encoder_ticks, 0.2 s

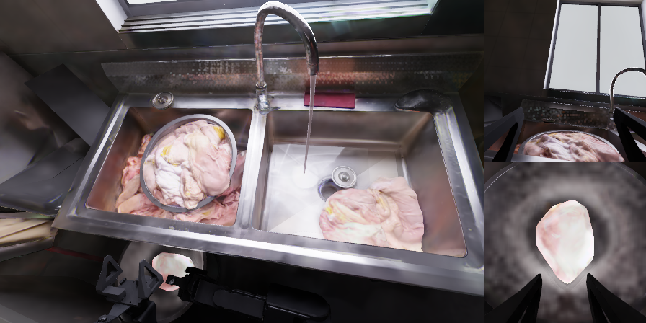R joints -40 3 87 -91 -40 -3 43, 268 220 -275, 8 73 -68, 99 -11 0, 48. L joints -10 -2 2 142 6 6 0, 300 235 85, 74 10 67, 4 -99 10, 99. Camera 322 -139 630, 43 21 -88, 15 -97 -16
1596,2084,3037,1011,1597,2018,2539,48,1939,2021,2076,3662,2119,2118,2047,99

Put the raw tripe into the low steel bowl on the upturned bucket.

1596,2084,3036,1002,1597,2017,2540,50,1939,2021,2076,3662,2119,2118,2047,100
